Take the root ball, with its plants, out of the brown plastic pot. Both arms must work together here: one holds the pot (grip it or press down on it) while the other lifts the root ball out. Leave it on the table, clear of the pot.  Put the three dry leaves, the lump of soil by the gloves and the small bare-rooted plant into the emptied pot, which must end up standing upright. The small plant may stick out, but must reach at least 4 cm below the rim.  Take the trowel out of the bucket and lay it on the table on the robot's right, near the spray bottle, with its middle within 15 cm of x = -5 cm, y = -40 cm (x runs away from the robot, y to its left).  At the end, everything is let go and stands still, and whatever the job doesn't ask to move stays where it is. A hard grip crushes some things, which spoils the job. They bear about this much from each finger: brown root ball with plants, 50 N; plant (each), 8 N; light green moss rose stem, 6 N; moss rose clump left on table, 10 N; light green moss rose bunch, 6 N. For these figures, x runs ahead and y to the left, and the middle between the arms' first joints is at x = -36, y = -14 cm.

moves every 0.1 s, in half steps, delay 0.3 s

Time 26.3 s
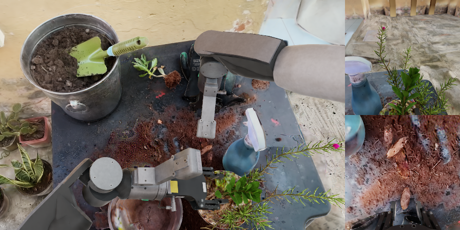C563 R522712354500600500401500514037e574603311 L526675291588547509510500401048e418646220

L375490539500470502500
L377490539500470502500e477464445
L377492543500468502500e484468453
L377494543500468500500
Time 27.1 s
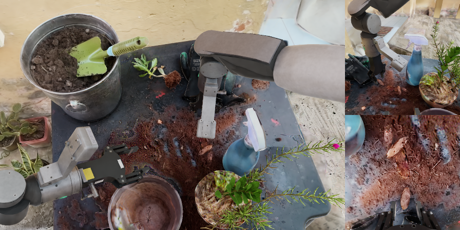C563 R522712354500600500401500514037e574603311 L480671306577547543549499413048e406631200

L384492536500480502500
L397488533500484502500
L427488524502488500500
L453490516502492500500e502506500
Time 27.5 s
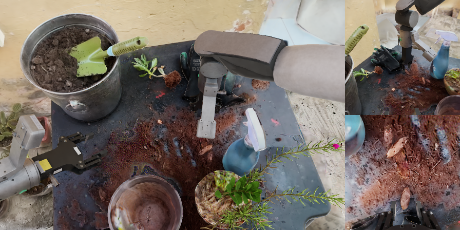C563 R522712354500600500401500514037e574603311 L456670315568547557564500423048e404626197

L481494507e504510501
L493496505
hold
hold
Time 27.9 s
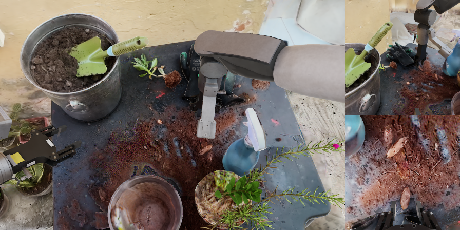C563 R522712354500600500401500514037e574603311 L442669319563547562570500429048e404625197

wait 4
R500506500
R500510500
R500514500
R498516498
R500516498
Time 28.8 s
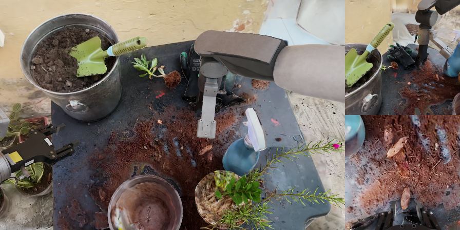C563 R523712354500600500401500514037e574603311 L442668319563547562570500428048e404626197

R500512498
R502514498
R500516498
R503516496
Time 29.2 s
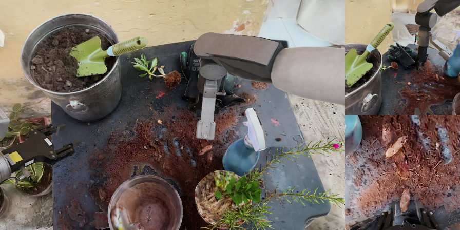C563 R522714354500600500401500514037e573605311 L442668319563547562570500428048e404626197

R503512496
R502512498
R502514500
R500514498
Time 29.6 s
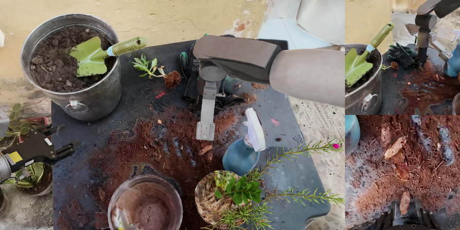C563 R522716354500600500401500514037e573606311 L442668319563547562570500428048e404626197

R502514498
R502514498
R502512498
R501514496
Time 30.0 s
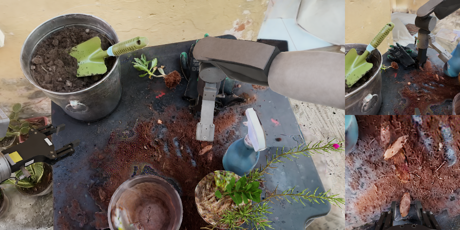C563 R522717354500600500401500514037e572607311 L442668319563547562570500428048e404626197

R501518496
R500500500
R500500500
hold
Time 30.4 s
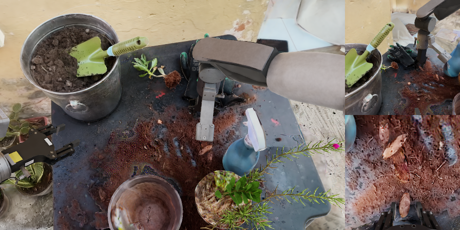C563 R522718355500600500401500514037e572607311 L442668319563547562570500428048e404626197

hold
R500506498
R500510498
R500508498500500500473
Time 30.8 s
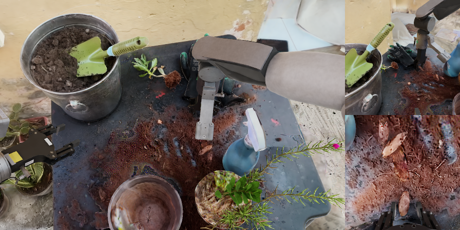C563 R522718355500600500401500514037e571607311 L442668319563547562570500428048e404626197

R501508496500500500473
R501506496500500500482
R500504498500500500493
R500504498500500500493
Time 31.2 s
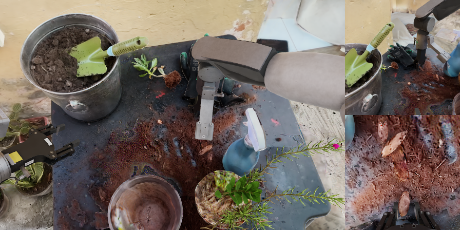C563 R522718355500600500401500514018e571608311 L442668319563547562570500428048e404626197

R500504498500500500493
R502504498
R502504498
R500504498
R500504498
R500504498
R500504498
R502504498
R502504498
R499490494
R497476491
R483450469
R471432448500502500490
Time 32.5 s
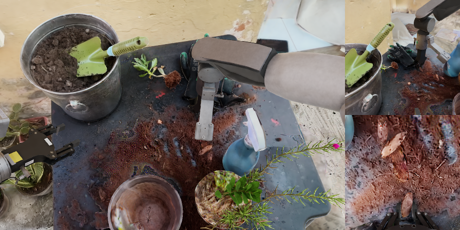C563 R522718355500600500401500514018e571607311 L442668319563547562570500428048e404626197

R449428420498502502490
R443432409498502502490
R440432402498502502490e508468499
R442430402498502502490e500470498
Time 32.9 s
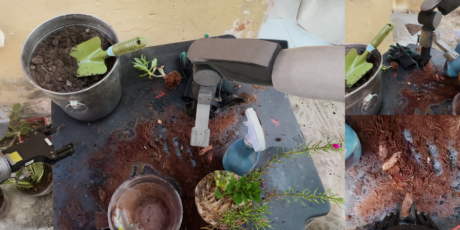C563 R518710346501600499401501516018e575601312 L442668319563547562570500428048e404626197

R440428402
R444426405498500502490
R443434399
R443444395498500502490
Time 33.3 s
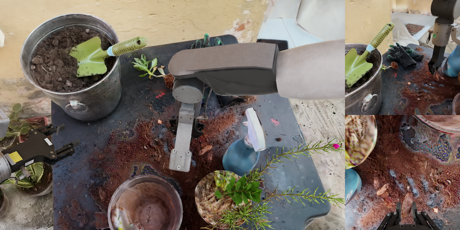C563 R507697326501600497402501519018e575594311 L442668319563547562570500428048e404626197

R445468387
R443484384498500502490e441482492
R447514383495500503490e435502491
R454534394497498504490
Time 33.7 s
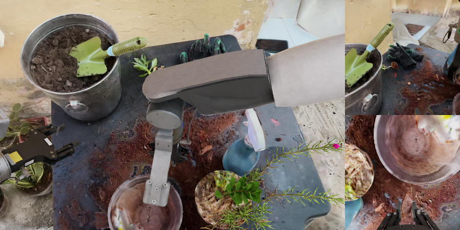C563 R495685303500600495402501521018e568589311 L442668319563547562570500428048e404626197

R470568418494500501490
R480590440494500501490
R493606472
R500610486e489592494
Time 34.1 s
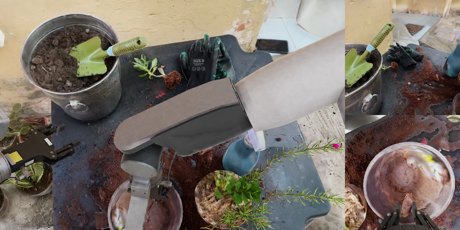C563 R486690284498600492402499522018e559591309 L442668319563547562570500428048e404626197

R503582494e501578494
R504554487494502499490
R499522496498502500515
R500508500500502500515
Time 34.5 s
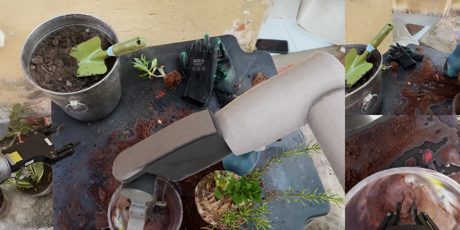C563 R484711279498600491402500522018e553605308 L442668319563547562570500428048e404626197

R500502502500500500512
hold
hold
hold
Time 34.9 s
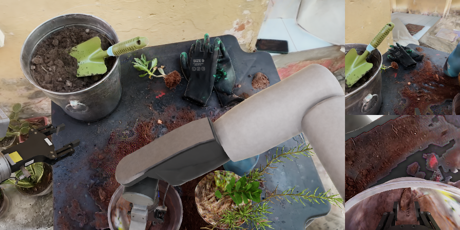C563 R484713278497599490403500522031e553610308 L442668319563547562570500428048e404626197

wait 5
R500486500
R502474500
R501438506500504498500
R500412512503506496500
R510398536510516492500e519446509
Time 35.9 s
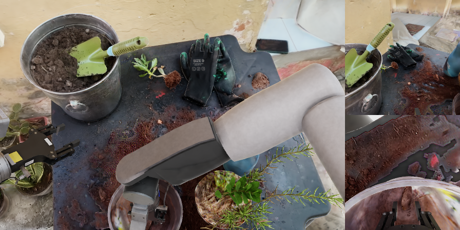C563 R485712278498599490403500522031e554608308 L442668319563547562570500428048e404626197

R528398552513526486500e519436507
R545414567513534482500
R559426581516536478500
R557452593517536474500
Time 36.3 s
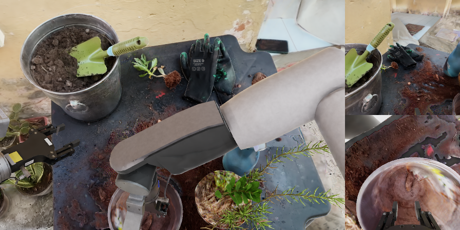C563 R488697282504600493405506531031e556600309 L442668319563547562570500428048e404626197

R551474604515536470500e482444487
R547504612513536470500e462462485
R544518619515534470500
R559536604518534479500
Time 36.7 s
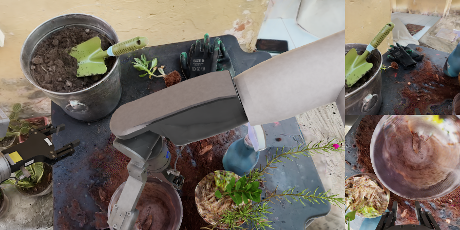C563 R501685300523597498421520558031e558589309 L442668319563547562570500428048e404626197

R568548585521534485500
R583564561524534492500e527522511
R585572549529534499500e544528514
R567574526528530503500
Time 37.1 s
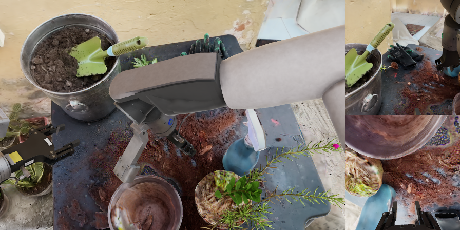C563 R512691321539592503441522578031e555588308 L442668319563547562570500428048e404626197

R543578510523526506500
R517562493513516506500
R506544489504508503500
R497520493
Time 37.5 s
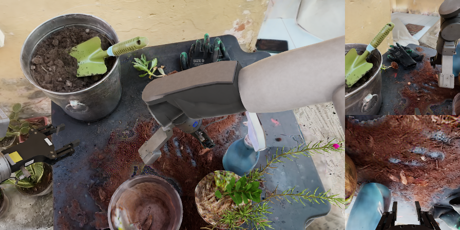C563 R524703330539591514458504591031e561594310 L442668319563547562570500428048e404626197

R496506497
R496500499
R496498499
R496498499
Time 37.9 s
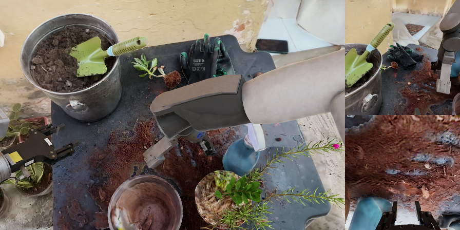C563 R527711329538591515463501593031e564602311 L442668319563547562570500428048e404626197

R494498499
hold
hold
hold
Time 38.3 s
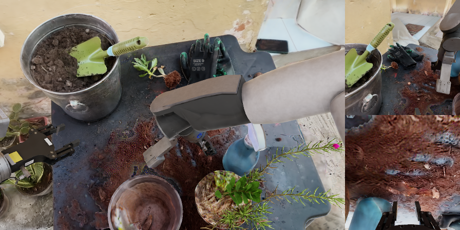C563 R526711329538591515463501593031e564602311 L442668319563547562570500428048e404626197

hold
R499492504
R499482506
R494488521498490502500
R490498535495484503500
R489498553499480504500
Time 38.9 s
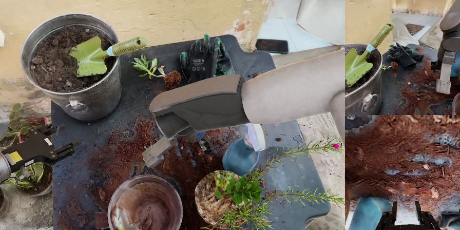C563 R526710329538591515463500593031e563602311 L442668319563547562570500428048e404626197

R483494564501474506500
R490494559498476510500
R499496551496480510500
R509508532497490506500
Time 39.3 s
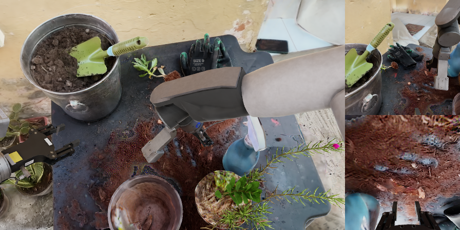C563 R522709337532593517451501587031e563599311 L442668319563547562570500428048e404626197

R508516514500496502500e516522501
R506514503e512520502
R503510494
hold
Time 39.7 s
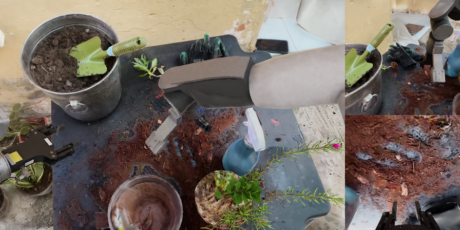C563 R521710345525595520440499580031e565598311 L442668319563547562570500428048e404626197

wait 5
R502504500
R504508501
R504512501
R504512501498502500500
R504512501
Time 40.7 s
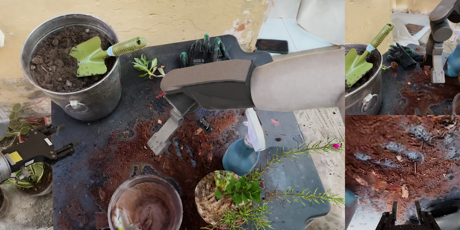C563 R522712345525595519440500580031e566601311 L442668319563547562570500428048e404626197

R504512501
R500512498
R500512500
R500512500
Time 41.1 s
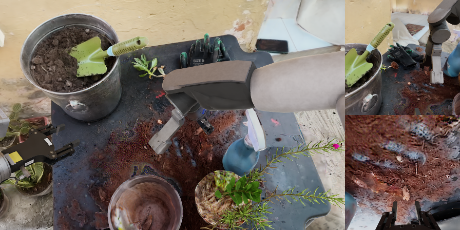C563 R523714345525595518441500581031e567602311 L442668319563547562570500428048e404626197

R500508500e506514499
R500508500e504514499
R498512498
R500508500
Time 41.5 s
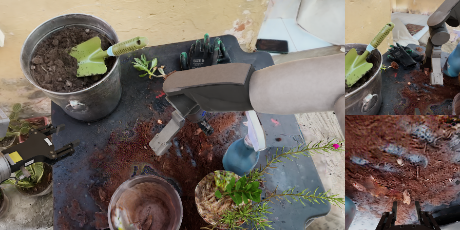C563 R523716345525595518440500580031e566604311 L442668319563547562570500428048e404626197

R498508500
R498510502
R498508500
R500500500
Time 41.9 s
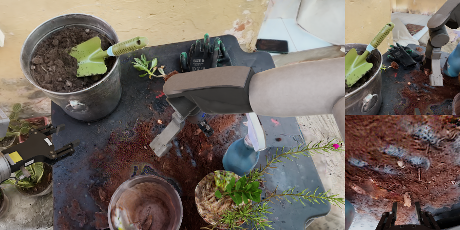C563 R523717345525595518441501581031e567606311 L442668319563547562570500428048e404626197

R500500500
R500498500
hold
R500502500
R500506500
R500506500500500500478
R500504500500500500478
R500504498500500500485
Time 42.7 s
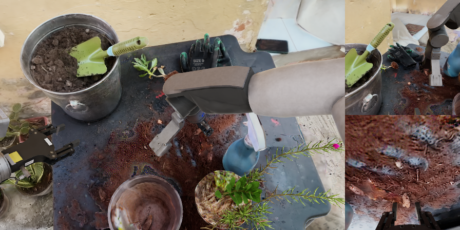C563 R523718345525595518441500581032e566606311 L442668319563547562570500428048e404626197

hold
hold
hold
R500500500500500500506
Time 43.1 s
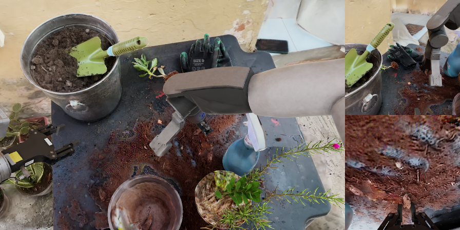C563 R523718345525595518441500581013e566606311 L442668319563547562570500428048e404626197

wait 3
R499486496
R497470493
R482450466495496503500
R468436442493494507500
R449428420490492510500
R440424412490492510500
R435420409492492511500
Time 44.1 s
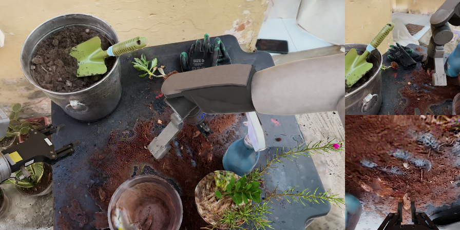C563 R521712340524596516440502580013e568603311 L442668319563547562570500428048e404626197

R435418409494492509500
R433420407494492509500
R433422405496490511500
R431440398496490511500
